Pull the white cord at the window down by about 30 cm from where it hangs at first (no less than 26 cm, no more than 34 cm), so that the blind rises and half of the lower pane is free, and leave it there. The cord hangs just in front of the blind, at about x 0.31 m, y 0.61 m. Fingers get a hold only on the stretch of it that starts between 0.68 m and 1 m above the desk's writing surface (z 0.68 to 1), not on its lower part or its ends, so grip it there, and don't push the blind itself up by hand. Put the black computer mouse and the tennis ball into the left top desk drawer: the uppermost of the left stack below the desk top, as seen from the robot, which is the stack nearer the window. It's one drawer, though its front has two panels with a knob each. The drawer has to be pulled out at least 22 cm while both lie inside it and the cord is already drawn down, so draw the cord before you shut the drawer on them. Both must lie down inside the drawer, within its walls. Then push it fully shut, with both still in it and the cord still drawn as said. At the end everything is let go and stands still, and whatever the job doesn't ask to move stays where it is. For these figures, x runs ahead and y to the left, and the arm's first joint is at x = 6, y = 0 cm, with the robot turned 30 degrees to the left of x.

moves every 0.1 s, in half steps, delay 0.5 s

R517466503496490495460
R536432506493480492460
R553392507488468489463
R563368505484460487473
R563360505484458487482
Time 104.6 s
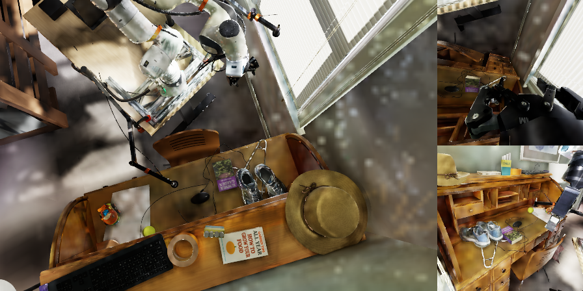C579 R536777381526596490584483552088e412692437

R563358505483456489491
R563362505483456489500
R566364505484454491500
R567366503484454491500
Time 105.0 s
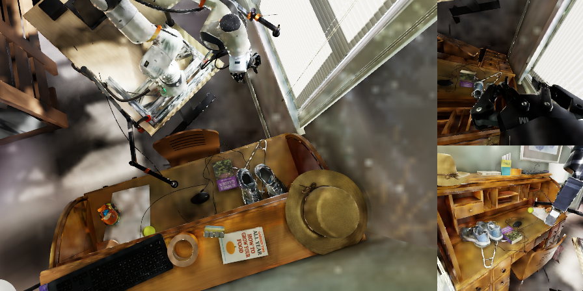C579 R543766382533594489576480562057e412692436

R570366502483456493500
R572366501483456493500
R572366501482456492500
R574366502483454490500
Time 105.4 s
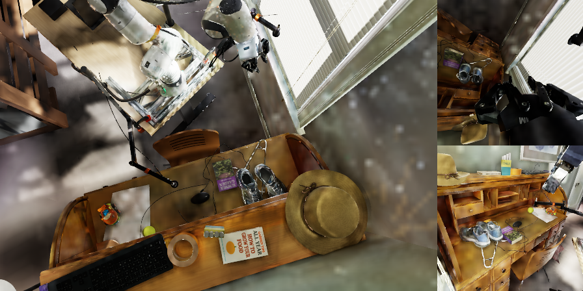C579 R552747384543589489562480576048e411692433

R574366502483454490500
R574366502483454490500
R576366503483454490500
R578366504483454490500
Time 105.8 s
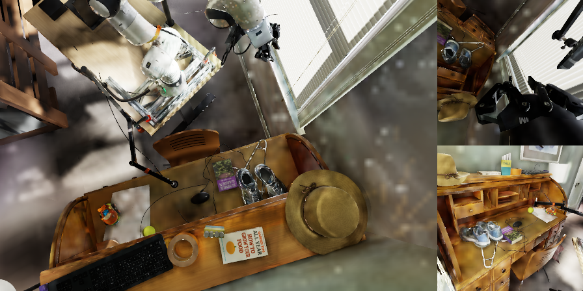C579 R563724386553584492541483590048e415688427

R579364505484454491500
R578370507484456491500
R576374508487458490500
R557414504491468495500
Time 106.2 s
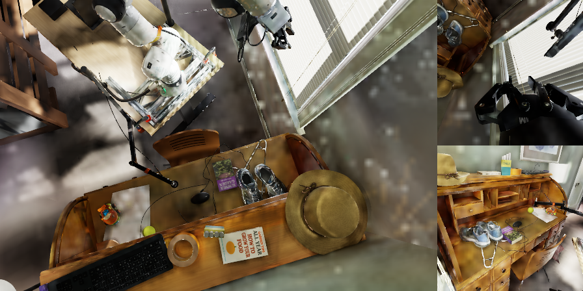C579 R571706387560580496522489597048e421686422

R539450503497478498500
R522478501499486502500
R512490502501490503500
R505494503502492501500
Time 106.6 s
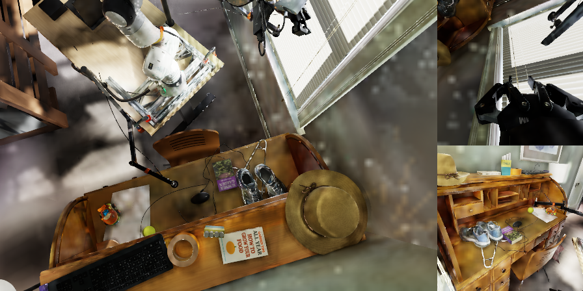C579 R582684388566575501500498600048e430683416

R503494502502492501500
R502496501
hold
hold
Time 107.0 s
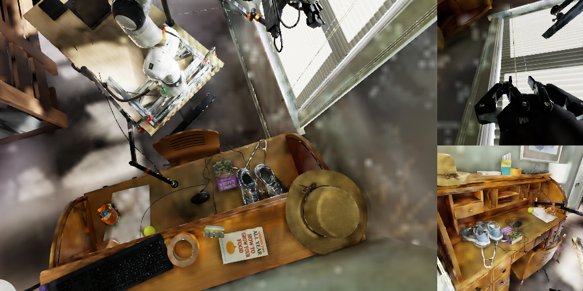C579 R586679388567574504494500600048e437682413

hold
hold
hold
hold
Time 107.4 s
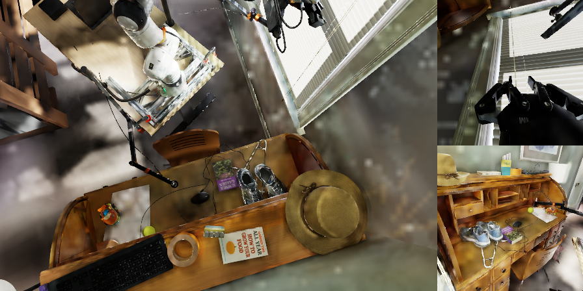C579 R587678389566575507490500600048e438682412

hold
R522504501
R545506505
R570510507
R586510506
R591508505
R592502503497506496500
R581498499497508496500
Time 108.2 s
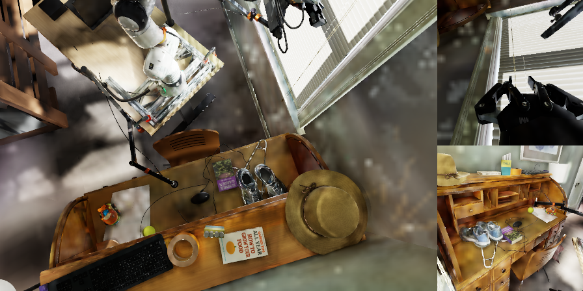C579 R588678389566575507490500599048e440682412

R570496498497508496500
R549492498497508496500
R532490495496508495500
R519490495495510497460
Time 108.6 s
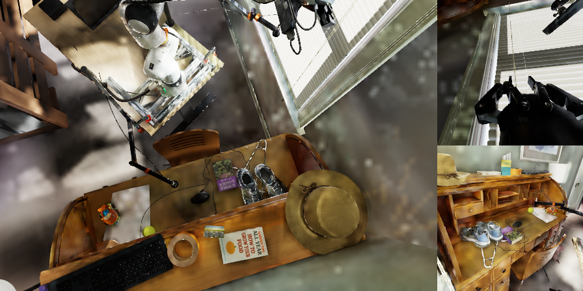C579 R597681391565575510487498599048e447682409

R512490495495510497460
R511492497497510498460
R511494497497508498464
R511496497497506496473
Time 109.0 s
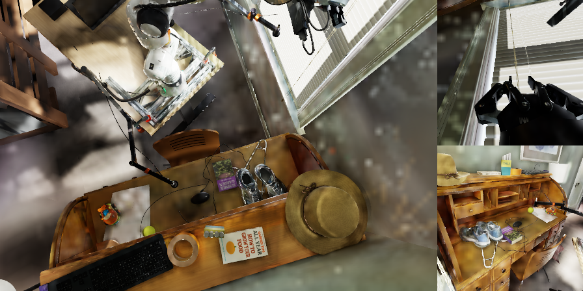C579 R605682391565575511486498599048e455683407

R507498495499504497483
R507498504501502498492
R506498506501502498494
R506498506501500498494
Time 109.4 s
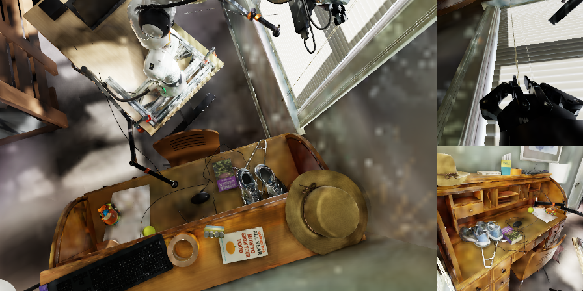C579 R606681391565575509488499599022e456684407

R506498506501500498494
R506498506
R506498506
R506498506
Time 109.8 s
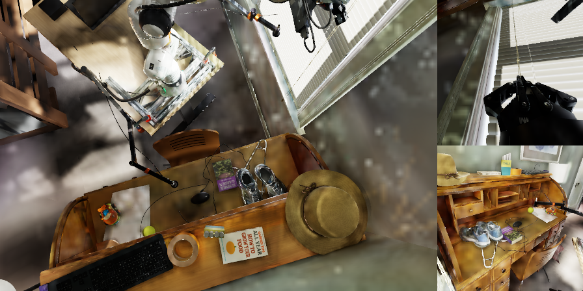C579 R606681390566575506491500600006e456684407

R506498506
R506526506
R506554506
R506582506
R506610506
R506626506
R506634506
R506634506
R506634506503494499494
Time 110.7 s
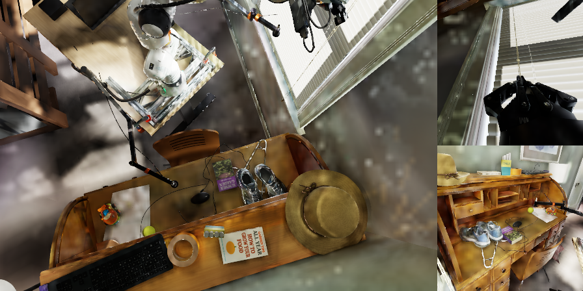C579 R606683390566575505491501600006e455683407

R506632506503494499494
R506630506503494499494
R506630506504494497494
R506628506504494497494
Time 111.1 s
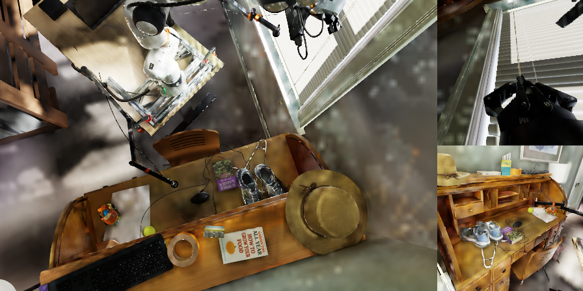C579 R606696390566575504493501600006e451683409

R506626506502494497494
R506624506
R506622506
R506620506
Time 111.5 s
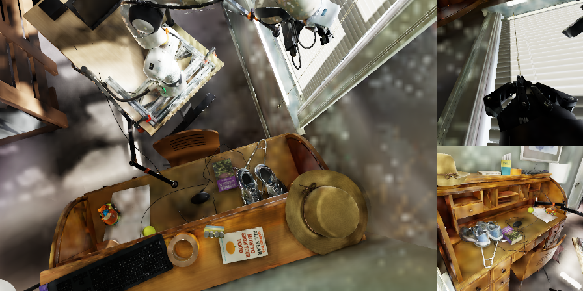C579 R606711390566575504493501600006e448682410

R506620506
R506620506
R506592506
R505588507
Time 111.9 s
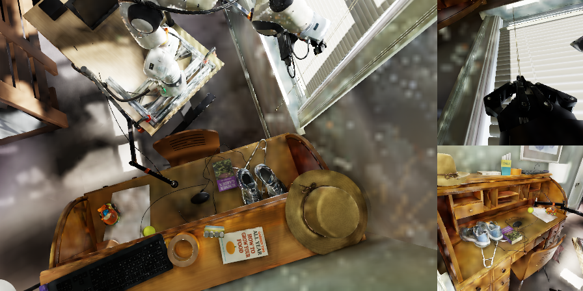C579 R606726390566575504493501600006e448682410

R505580507
R503580506
R503566506
R503562506
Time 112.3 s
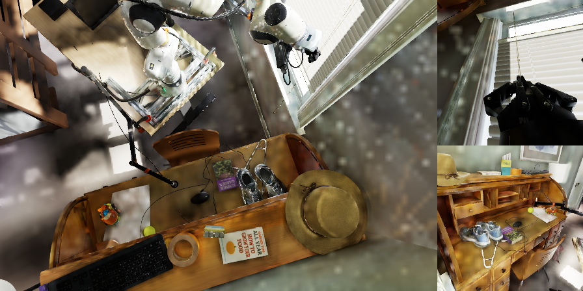C579 R606740390567574505492501600006e449683410

R503556506
R503554506
R503552506
R503548506
